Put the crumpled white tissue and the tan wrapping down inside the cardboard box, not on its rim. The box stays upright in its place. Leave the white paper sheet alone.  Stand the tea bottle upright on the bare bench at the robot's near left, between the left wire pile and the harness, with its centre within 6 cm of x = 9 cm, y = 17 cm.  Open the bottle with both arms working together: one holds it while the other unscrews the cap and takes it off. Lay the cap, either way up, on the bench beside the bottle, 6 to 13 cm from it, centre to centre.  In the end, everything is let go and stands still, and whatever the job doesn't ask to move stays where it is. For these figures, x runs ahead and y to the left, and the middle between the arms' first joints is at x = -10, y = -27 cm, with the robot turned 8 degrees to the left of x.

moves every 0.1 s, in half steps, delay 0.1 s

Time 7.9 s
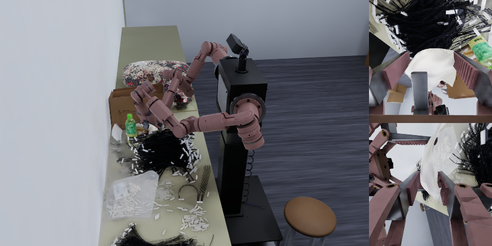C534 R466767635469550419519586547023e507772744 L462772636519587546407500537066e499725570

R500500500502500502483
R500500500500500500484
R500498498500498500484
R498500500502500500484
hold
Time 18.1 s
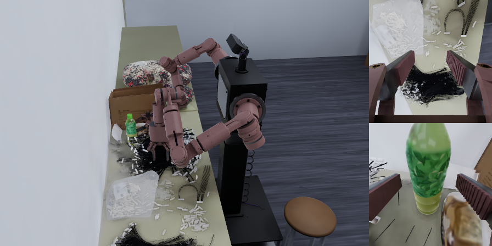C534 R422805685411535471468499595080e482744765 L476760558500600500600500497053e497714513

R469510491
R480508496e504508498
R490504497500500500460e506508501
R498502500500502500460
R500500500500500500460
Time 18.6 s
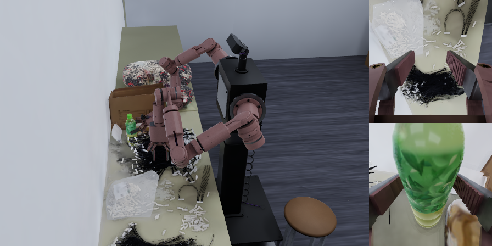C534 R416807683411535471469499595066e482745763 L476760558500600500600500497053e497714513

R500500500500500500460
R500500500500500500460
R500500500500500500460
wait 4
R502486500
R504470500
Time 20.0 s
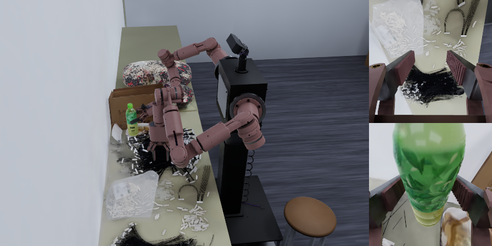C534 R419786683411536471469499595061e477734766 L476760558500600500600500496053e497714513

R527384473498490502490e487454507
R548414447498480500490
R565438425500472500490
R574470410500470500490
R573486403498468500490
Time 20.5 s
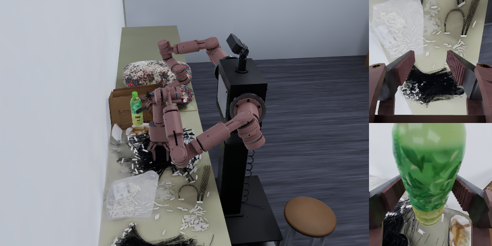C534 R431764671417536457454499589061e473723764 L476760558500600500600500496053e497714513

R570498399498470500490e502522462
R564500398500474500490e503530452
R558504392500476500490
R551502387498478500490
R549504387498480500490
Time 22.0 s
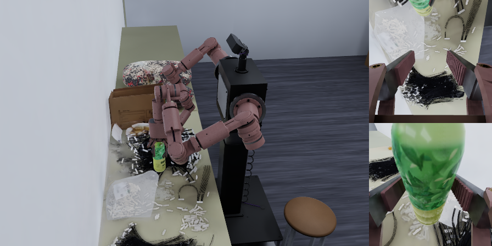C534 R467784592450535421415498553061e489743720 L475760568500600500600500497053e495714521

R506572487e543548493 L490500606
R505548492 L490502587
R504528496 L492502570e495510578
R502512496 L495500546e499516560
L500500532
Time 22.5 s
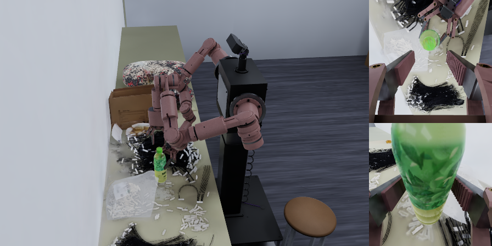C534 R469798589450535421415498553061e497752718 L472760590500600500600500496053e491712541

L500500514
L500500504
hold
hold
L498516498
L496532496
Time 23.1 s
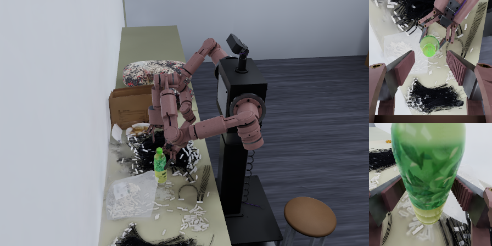C534 R469798589450535421415498553061e497752717 L472761593500600500600500496053e491714545

L497550494
L497562494e511558495
L499550494e510552501
L502532500
L500514500500500500460
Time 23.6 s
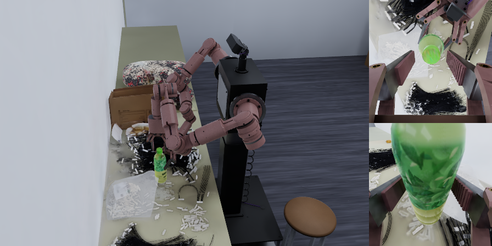C534 R469798589450535421415498553061e497752717 L471773592500600500600500497053e492723543

L502504500500500500460
L500500500500500500460
L500500500500500500472
L500500500500500500472
L500500500500500500472
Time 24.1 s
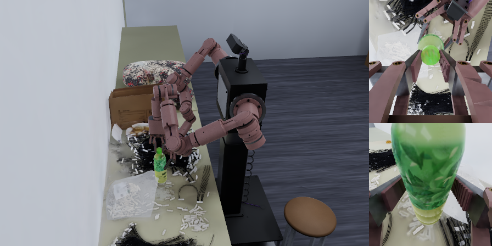C534 R469798589450535421415499553061e497752717 L471774592500600500600500497028e493725543

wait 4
L500500500500488500490
L500500500500478500490
L500500500500456500490
L500500500500438500490
L500498502500420500490
L500498502500406500490
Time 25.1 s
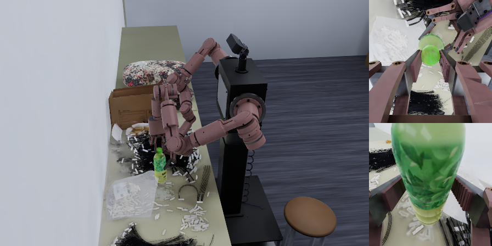C534 R469798589450535421415499553061e497752717 L471774592500600499593500537028e493726545

L500498500500402500490
L500498500500402500490
L500498502502402500490
L500498502502402500490
L502500502500404500490
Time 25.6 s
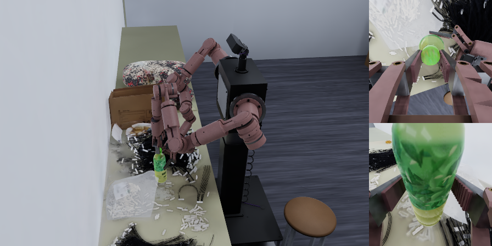C534 R469798589450535421415499553061e497752717 L471773592500600500523500597028e495731550

L502500502500406500490e501504508
L502496502500418500490e498494498
L498492498500430500490
L498466500500460500490
L500444502500486500490
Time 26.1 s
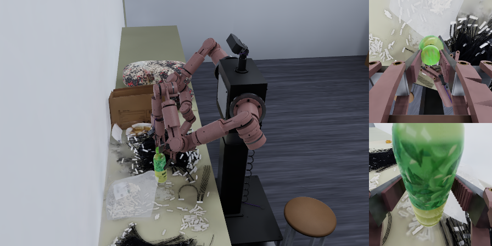C534 R469798589450535421415499553061e497752717 L470771592500600500449500586028e496731553

L500452502e485452488
L500470502e487460476
L496486496
L498496498
hold
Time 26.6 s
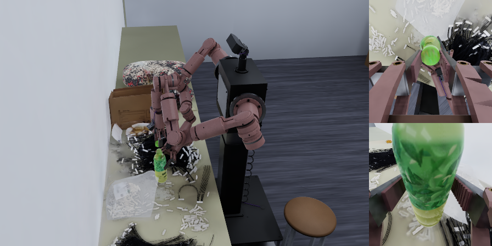C534 R469798589450535421415498553061e497752717 L470763592500600500445500584028e493724552

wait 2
L504502484
L506506468
L510512431
L515516399e504516394
L517522385e512512371
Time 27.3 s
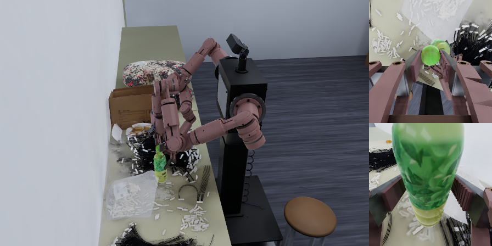C534 R469798589450535421415498553061e497752717 L472764581500600500446500584028e494727544

L518526373
L519546381
L516564389e556532377
L515584403e565532382
L516598411
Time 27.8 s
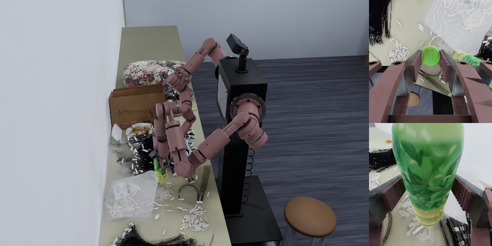C534 R469798589450535421415498553061e497752717 L476776552499600501446499584028e504735513

L516612431
L514618443
L514620449
L513622451
L512610461
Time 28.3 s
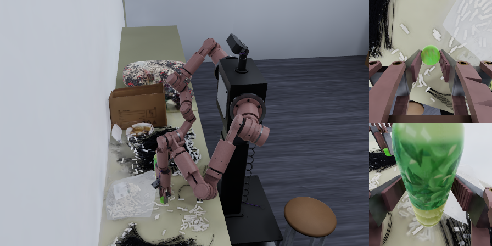C534 R469798589450535421415499553061e497752717 L478806536499600501446499584028e522748498

L511598471
L508580485
L507566495
L504546500
L504530500
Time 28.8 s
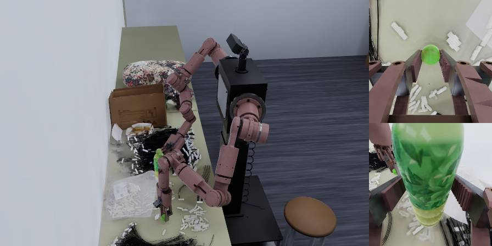C534 R469798589450535421415499553061e497752717 L479828531500600500445500583028e532756496

L500514500500500500524
L502504500500500500524
L500500500500500500522
L500500498500500500505
hold
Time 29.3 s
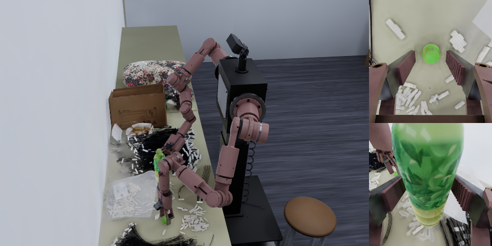C534 R469798589450535421415499553061e497752717 L480830531500600500445500583051e533757496

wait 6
L500486500
L500470500
L498434504
L497406506
L492390519
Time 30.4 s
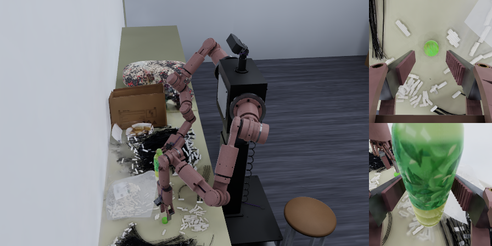C534 R469798589450535421415499553061e497752717 L480821532501600500445500584051e530754496

L491382531
L488380537
L487380541
L487382545e429442540
L485382547
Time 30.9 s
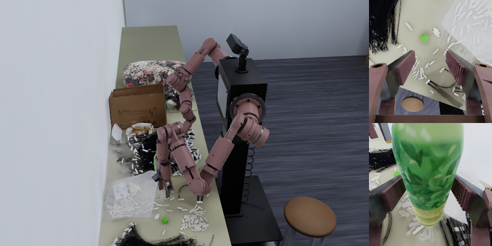C534 R469798589450535421415499553061e497752717 L479790540501600500445501583051e514741501

L485390561
L484398573
L482418591e444408552
L480434604e451412561
L480460608
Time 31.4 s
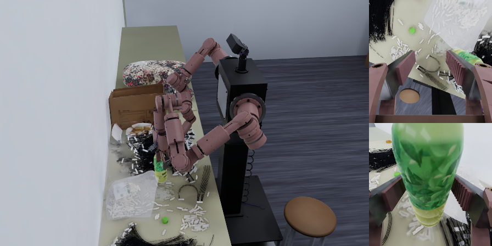C534 R469798589450535421415499553060e497752717 L475765559500600500445500583051e498723516

L481480621
L483492617
L484498611
L489524577
L495548546
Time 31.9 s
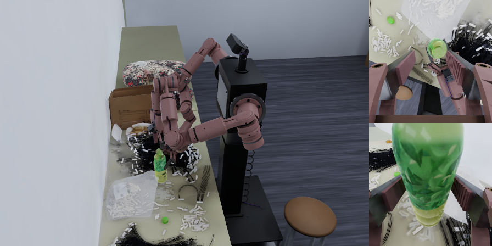C534 R469798589450535421415499553060e497752717 L471762588500600500445500584051e491715539

L500558518e508554519
L502558504e511560509
L504544502
L502530500
L500514500500500498460
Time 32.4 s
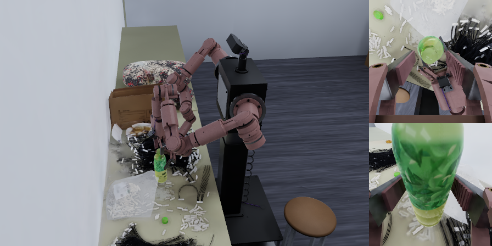C534 R469798589450535421415499553060e497752717 L470774592500600500445500584051e493724543

L502504498500500498460
L500500500500500500460
L500500500500500500472
L500500500500500500473
L500500500500500500475
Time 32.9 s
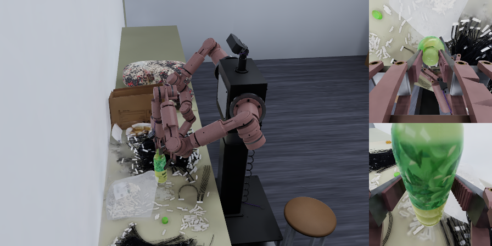C534 R469798589450535421415500553060e497752717 L470775592500600500445500584025e493725543

L500500500500500500475
L500500500500500500475
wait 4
R500500500500500500522
R500500500500500500522
R500500500498500498520
R498500502498502496505
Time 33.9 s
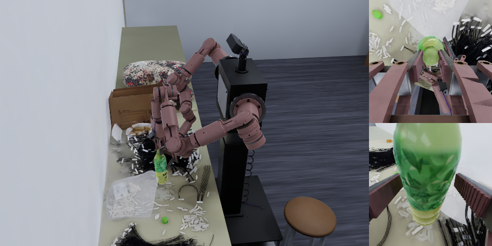C534 R469798589450535420415497552079e497752717 L471776592501600500445501584025e493726543

hold
hold
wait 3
R507490511 L508498487
R512480519 L513498471
R521460545500502500500 L529500441
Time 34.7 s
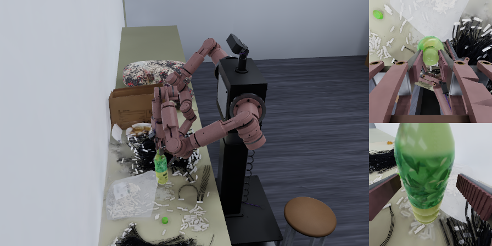C534 R470796590450535421415499553081e496751719 L471776590500600500446500584025e493726540

R531442568500504498500 L541500418
R512446590505516492500 L545500406
R490452606508528487500 L547498403
R480458610510536483500 L549500401
R471464614510540481500e502504504 L549500401e541486386
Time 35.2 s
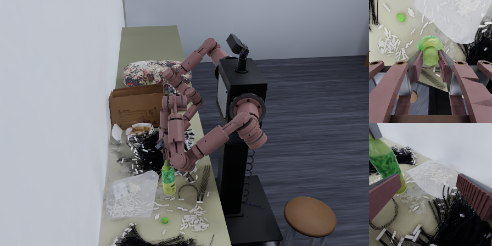C534 R472783613441543432425503566081e490750727 L483775568501600500446500584025e499731521

R472468612510538483500e502506504 L549500403e550474379
R471478616510536483500 L545498398
R471484616508532483500 L537510420
R469490615508532485500 L529522439
R469498617508530487500 L518530468e541506458
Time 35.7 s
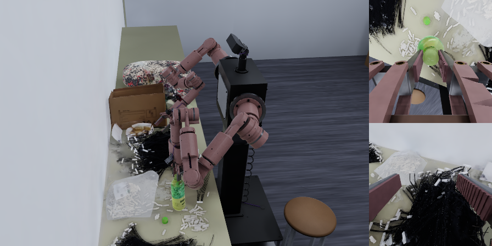C534 R464777645430559460453505588081e488749730 L495776544501600500446500584025e511730497

R471506618507526489500 L508532487e527508475
R471510619507524489500 L507532495
R471514619507524489500 L506530499
R469516619507524489500 L510520501
R471518619507524489500 L516510502
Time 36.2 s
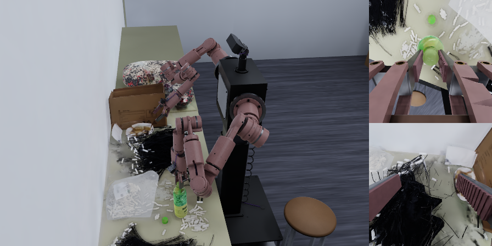C534 R456779676430569481476503597081e484749742 L496783541500600500445500584025e517734492

R471538614505522491500 L510504501
R472558604505518492500
R479582576505512494500
R483598548502506496500
R493590531
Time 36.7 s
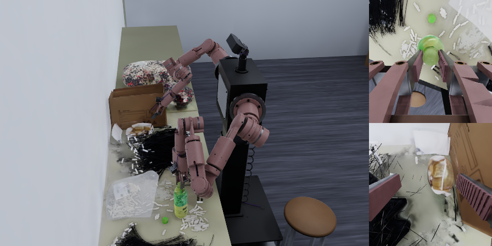C534 R449794700433574494492501600081e486752762 L497784542500600500445500584025e518735492

R495574524
R496548514
R499530510
R500514504
R502504502
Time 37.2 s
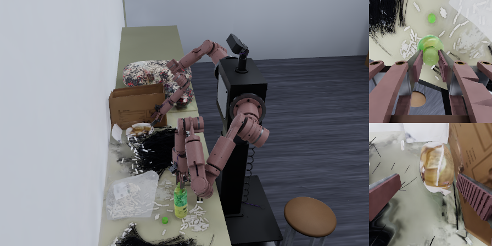C534 R448808704434575495492500600081e493757771 L498784542500600500445500584025e518735492

hold
hold
R500514502501502512500 L498502500500500500505
R498526504499504524500 L496504500
R501550508500506538500 L496502500500500500526
R501568512500510552500 L498500500500500500525
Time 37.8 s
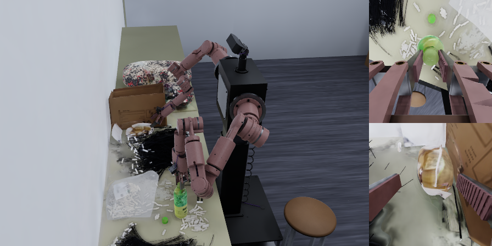C534 R446812706423564497496499600081e498761771 L497784542500600500445500584028e518735492

R501570510500508550500 L500500500500500502518
R491564509501506542500
R475542507501504524500
R467522504501500508500
R465508504 L500488500
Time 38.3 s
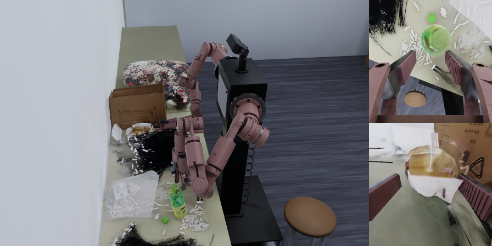C534 R442826708406533502502500600081e515774766 L498785542500600500445500584048e518734492

R473506503502500502500 L500476500
R486502502502500502495 L490452499
R496500502500500502495 L480432498
R500500500500500500490 L451440493
R500500500500500500490 L427454486
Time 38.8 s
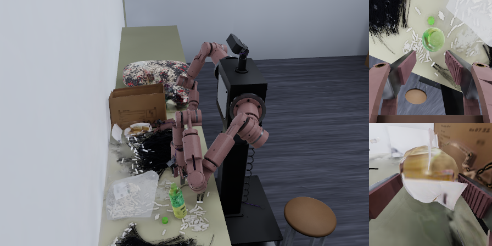C534 R437827709405531502502499600076e514773766 L495774541501600500446500584048e514727493

R500502500500500500490 L433468489e483464506
R500502500500500500490 L445478492e487470505
R500500500500500500490 L465486492
R500500500500500500495 L478492496
R500500500500500500495 L490496499
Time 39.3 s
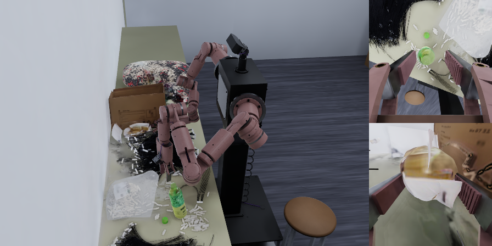C534 R437827709405531502502499600069e514773765 L481768539500600500445500584048e510719494

R500500500500500500495
R500500500500500500505
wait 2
R502486496
R503472492
R504440482500494496500
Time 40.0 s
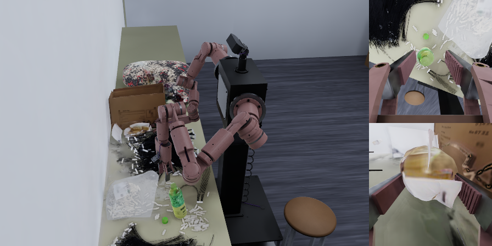C534 R437825708405531502502499600069e512772766 L480767539500600500445500584048e509719495

R505412476501490492500
R505396474501488474500
R505386474503484456500
R503376476505480452500
R500374480507476451500e392390496
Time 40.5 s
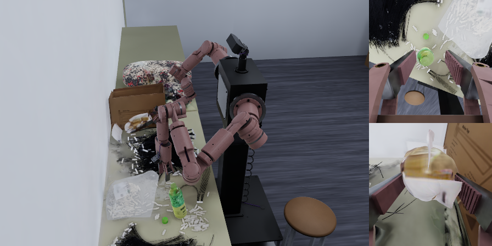C534 R440801702417555494490497599069e497759771 L480767539500600500445500584048e509719495

R498370486513466453500
R497362494517456456500e417354519
R495356508522442462500e440352532
R494356515526434467500e461366526
R489372523525434475500
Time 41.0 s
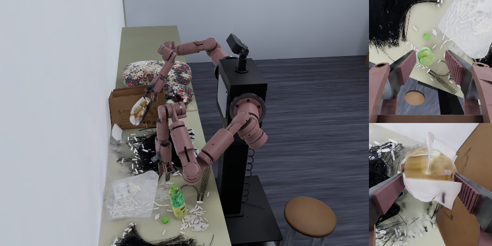C534 R441770702453586481448491585069e476727774 L480767539500600500445500584048e509719495

R493384523525430477500
R495386528525430477500
R497386526525430477500
R500392540526430479500
R502400555526430481500
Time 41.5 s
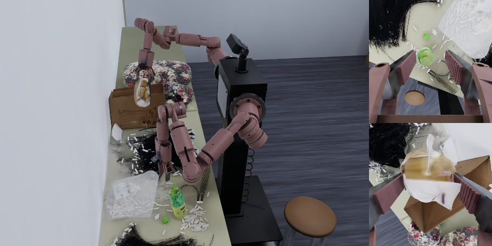C534 R440739711488598485405493529069e472700768 L480767539500600500445500584048e509719495

R507430581519444488500
R511460602515458494500
R510488612512470497500
R510502606508480501500
R507522579504488500500e522506575
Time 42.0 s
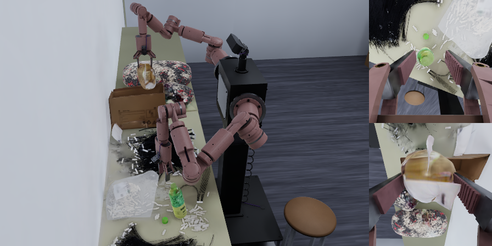C534 R442727735500600499401499484068e475685770 L480767539500600500445500584048e509719495

R504538555e521510565
R502532532
R502524516
R501512506
R500502504
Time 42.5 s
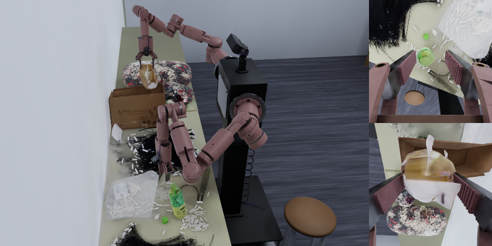C534 R443734745500600500402500481068e478688782 L480767539500600500445500584048e509719495

hold
hold
R500516500
R500530500
R502560500
R502584500
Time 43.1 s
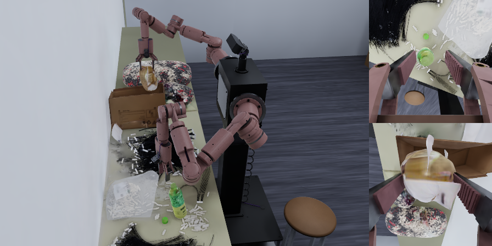C534 R443739745499600500402499481068e479691784 L480767539500600500445500584048e509719495

R502598504
R502602504
R504602504
R504602504
R504604504
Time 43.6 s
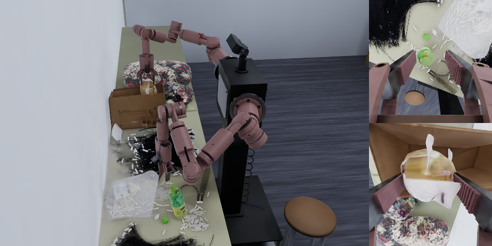C534 R443765745499600500402499480068e481703791 L480767539500600500445500584048e509719495

R504602502
R504594502
R504586502
R504570502
R502558502
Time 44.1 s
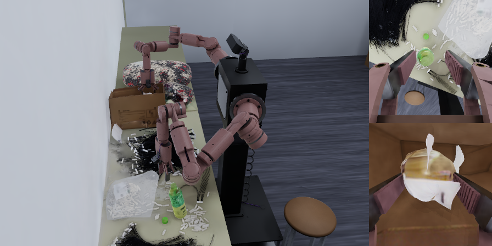C534 R443789746499600500402499481068e483712795 L480767539500600500445500584048e509719495

R502540500e502528498
R502526500e500524498
R502512500500498500514
R500504500500498500514
R500500500500500500511
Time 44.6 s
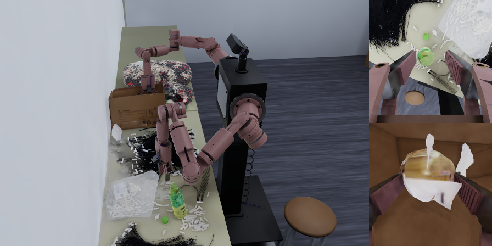C534 R443797746500600500402500480075e484717795 L480767539500600500445500584048e509719495

hold
hold
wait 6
R500488500
R500474500
R498444500
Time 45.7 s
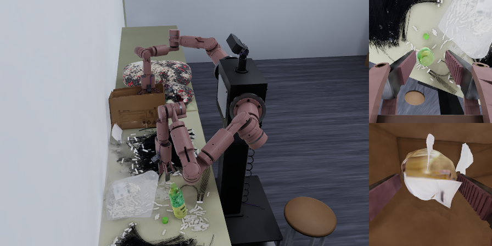C534 R443795746500600501402500480081e484716794 L480767539500600500445500584048e509719495

R498420500
R496400498
R496390498
R496394498
R496402500
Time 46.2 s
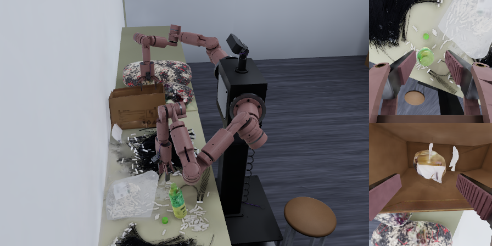C534 R444772746500600501402500480081e481708793 L480767539500600500445500584048e509719495

R498422498e486478478
R498438496e488484479
R498460498
R498474498
R500488500
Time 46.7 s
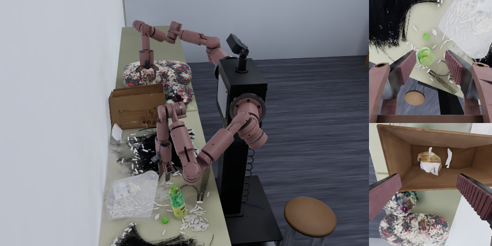C534 R443755746500600500402500480081e479702789 L480767539500600500445500584048e509719495

hold
hold
hold
L504504500500490496500
L508508503499480494500
L518516504497456490500
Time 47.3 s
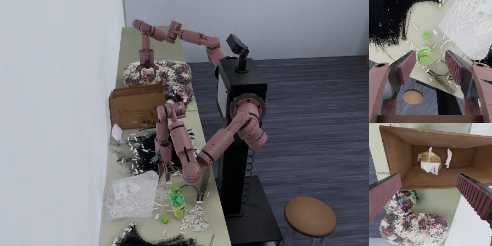C534 R443754746500600500402500480081e479701788 L480768539501600500441501581048e509719495

L525524507496436485500
L527526507494434483500
L529526509494434483500
L523532507495448487500
L520538504497466492500
